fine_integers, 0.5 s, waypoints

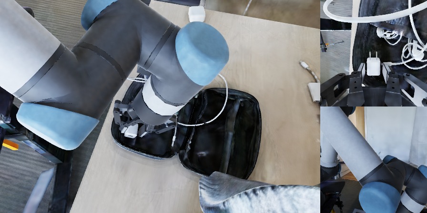R 435 -162 38, -41 0 -91, 90 -14 -40, 35. Camera 483 -372 554, 2 45 -89, 100 -6 0
43539,-16228,3789,-21336,-18583,4508,3482

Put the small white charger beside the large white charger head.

43697,-16246,3962,-21350,-18622,4493,0
